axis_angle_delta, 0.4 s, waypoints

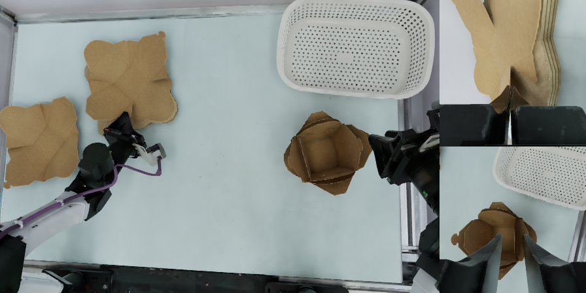R 371 -397 303, 79 32 -52, 26 -95 -17, 27. L 454 172 48, 84 -27 -47, -47 4 -88, 1. Camera 295 -193 872, 10 13 -99, 2 -99 -13

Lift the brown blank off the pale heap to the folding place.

right position: 0.0 0.0 0.0; gripper: 2.7
left position: -4.9 -0.4 0.2; rotation: -0.56 -0.59 0.59 1.0; gripper: 0.0
